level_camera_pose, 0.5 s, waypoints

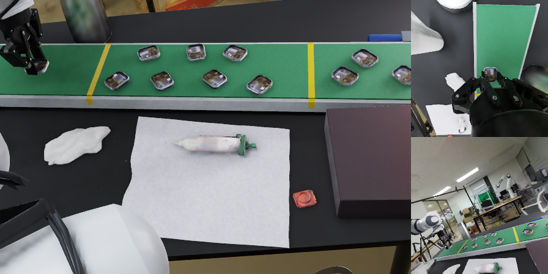R -427 648 780, 0 100 1, 13 -1 99, 39. Camera 748, -8 76 64, 99 11 0
R393662445500600501513499599039

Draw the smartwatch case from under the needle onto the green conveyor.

R375663461500600500513500599000
